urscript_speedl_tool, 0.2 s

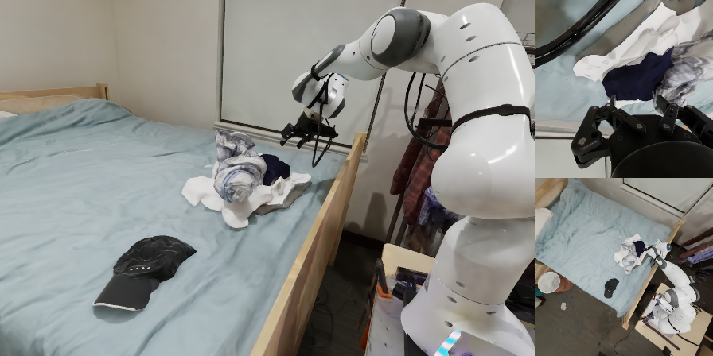R 125 354 1124, -40 87 27, -82 -22 -52, 88. Camera 661, 4 41 91, 100 -9 0

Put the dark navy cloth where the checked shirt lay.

speedl(in_tool([-0.005, 0.005, 0.135, 0.00, 0.00, 0.00]), a=5)
rq_move(0)
